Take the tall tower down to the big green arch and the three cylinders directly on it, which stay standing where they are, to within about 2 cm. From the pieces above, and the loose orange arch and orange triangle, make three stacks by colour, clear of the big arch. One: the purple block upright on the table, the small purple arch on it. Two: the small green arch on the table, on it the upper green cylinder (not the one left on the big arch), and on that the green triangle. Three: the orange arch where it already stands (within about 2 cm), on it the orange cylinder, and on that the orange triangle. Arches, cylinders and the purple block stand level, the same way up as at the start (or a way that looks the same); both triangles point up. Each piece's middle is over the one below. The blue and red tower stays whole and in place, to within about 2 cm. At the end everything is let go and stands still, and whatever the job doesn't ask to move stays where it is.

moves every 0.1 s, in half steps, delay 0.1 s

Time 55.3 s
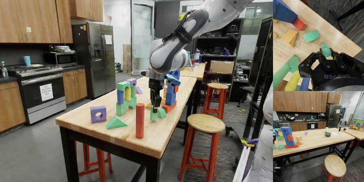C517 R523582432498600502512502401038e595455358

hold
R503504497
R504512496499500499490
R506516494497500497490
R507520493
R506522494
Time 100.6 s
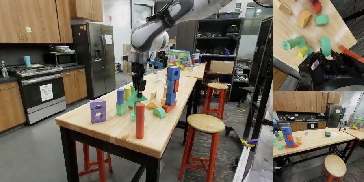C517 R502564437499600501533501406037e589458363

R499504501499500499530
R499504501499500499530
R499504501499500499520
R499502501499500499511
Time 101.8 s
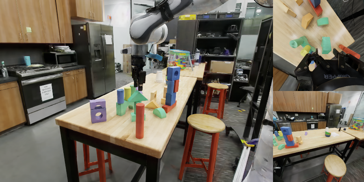C517 R502555440500600500531500405066e589458363

R551500579500532480500
R541516575501530479500
R537530576500532477500
R537536579500534475500
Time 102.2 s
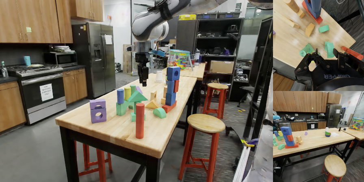C517 R509554450506600499518498402066e587459367

R532530569500530477500
R534532571501534476500
R535534575503536475500
R531528565501532476500
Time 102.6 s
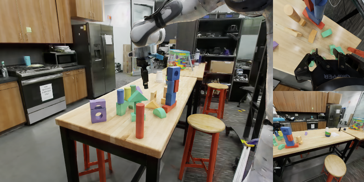C517 R514560460513599496503496400066e582464375

R532534567501532476500
R532540569501534476500
R531538565503532477500
R527544558503528477500
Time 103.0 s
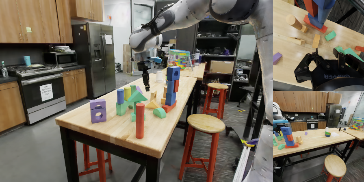C517 R519567470521597493485496401066e576470383

R524544550501526479500
R520538540503522480500
R518532535504520482500
R515520530504516484500
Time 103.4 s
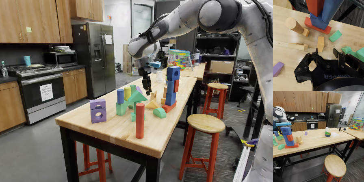C517 R521575475525596490476496403066e572475388

R513514521503512486500
R511508514503510486500
R511508511504510487500
R510508510503510489500
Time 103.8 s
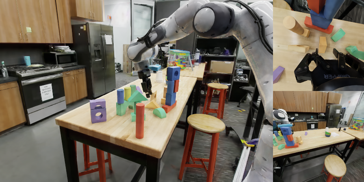C517 R521579477527595488471497404066e570479391

R511508509503508489500
R510508510503508489500
R511504509503508489500
R510498507503506489500
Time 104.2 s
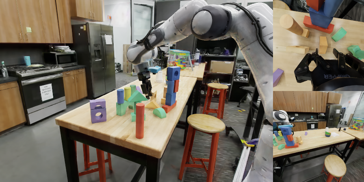C517 R521582477528595488469497405066e569480392

R510494507504506490500
R510490507504504490500
R510488507504504490500
R510488507503504492500
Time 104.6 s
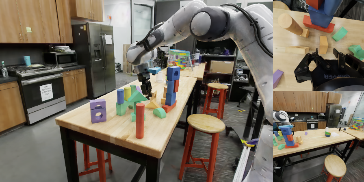C517 R522583478529595487467498405066e569481393

R507490504503502492500
R504496501503502494500
hold
hold
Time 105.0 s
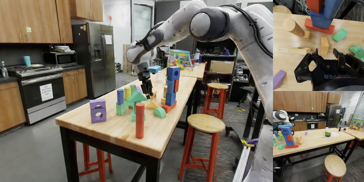C517 R523581478532594488466500406066e568482393

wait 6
R504508499
R507516496
R510526496
R511534494
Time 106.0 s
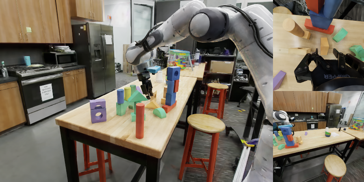C517 R523582478533594488466500406066e568482393

R514538494
R513540496
R513540496
R513540496
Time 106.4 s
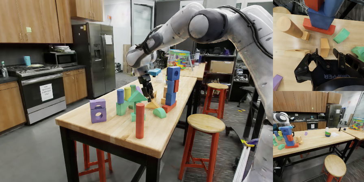C517 R525586477534593487466500406066e567483393

R511536497
R511534497
R508524500
R506516500
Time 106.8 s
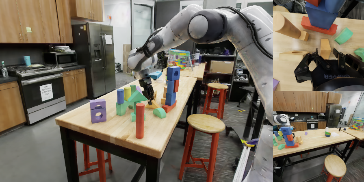C517 R526591477534593487466500406066e567483394

R504510501
R503508500
R503508500
R504506499
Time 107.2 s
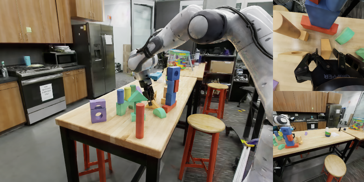C517 R526592477534593488466500406066e567483394

R503502497500502503460
R501498496500502503460
R500494494499502501460
R499494493499500501460
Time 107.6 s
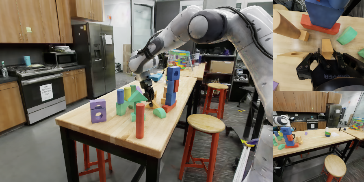C517 R527593478533594488466500406047e568483394

R497494494499500501460
R497498494500500500463
R500500497500500500463
R500502500500502500463
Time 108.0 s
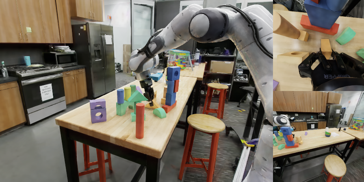C517 R526592477532594488466500406038e568482393

R500488500
R499474501
R499442501
R500416500
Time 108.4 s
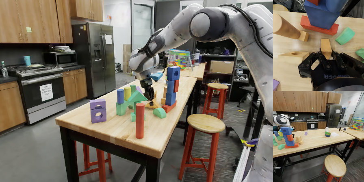C517 R526591477532594489465501406038e569481393

R503382497
R501360499
R503350508
R504348516
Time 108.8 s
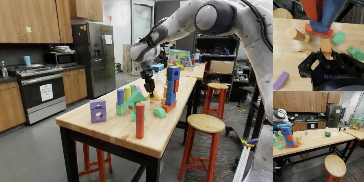C517 R527575477531594489464501407038e572477390

R511372537499496499490
R517396554499494496490
R530440575499494496490
R537476588497496494490
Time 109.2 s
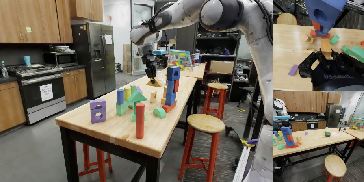C517 R528555480530595490463502407038e575474388

R530500583496496496490
R542516579496496496490
R551518571496494496490
R558514564496494496490
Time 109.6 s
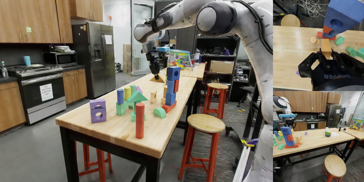C517 R536553490530595490463502407038e575478393

R542506548499494496490
R540508540499494496490
R534510531499494496490
R532514530500494497490
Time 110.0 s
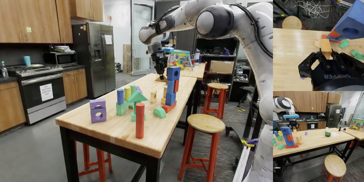C517 R544554496530595489463501407038e577479396

R532516527500494497490
R530518524500494497490
R523516520500494497490
R513518516500494497490
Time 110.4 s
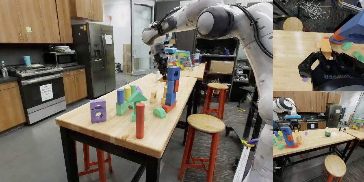C517 R549555498530595489462501407038e578479397

R508522514500492497490
R507524513500492497490
R507526513500494497490
R508526514500494497490
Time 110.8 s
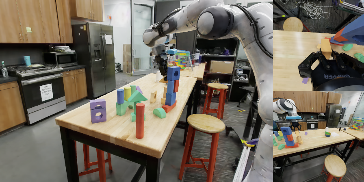C517 R551557499531595489463501407038e579479397

R507522513500494497490
R504516513501494499490
R501512513501494499490
R501508513500494497490
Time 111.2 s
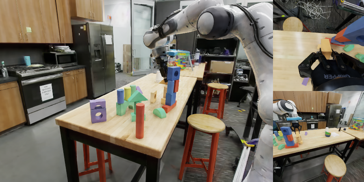C517 R551559499531595489463502407038e579479397

R503506511500494497490
R503506511500494497490
R501506510
R499506510
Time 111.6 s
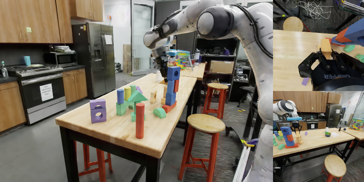C517 R552559499531595490464502407038e579479397

R496504507
R494502506
R496498504
R497496506
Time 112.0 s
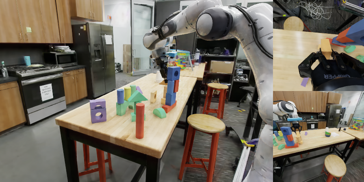C517 R552560500532594490465502406038e578480398

R499496504
hold
hold
hold
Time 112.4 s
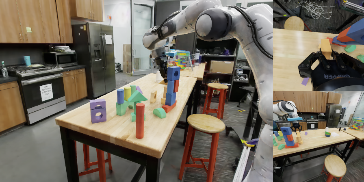C517 R551560501532594491466503406038e578480398

R501500496
R501500496
R501498496
R501498496
R501498496
R501498496
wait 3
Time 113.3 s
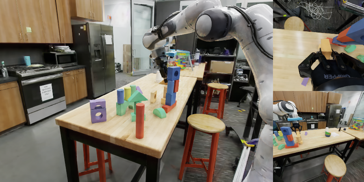C517 R552560500532594490465502406038e578480398

hold
R500508497
R500518494497500500490
R500524494
R501530493494500500490
R500528494
R500524494
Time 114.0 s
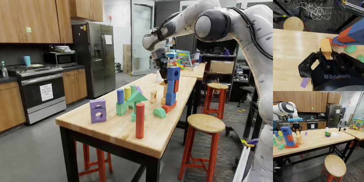C517 R552562500533594489465501406038e577481399

R497516494499500501529
R496510496500500503529
R496508496500500503529
R496506496500500503519
